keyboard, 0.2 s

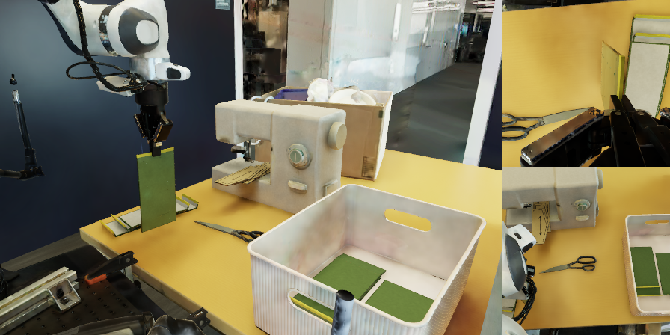R -233 267 874, -2 100 -1, -71 -1 71, 4. Camera 493, 0 33 94, 100 0 0

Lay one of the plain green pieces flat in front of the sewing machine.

> a1 f6 x3
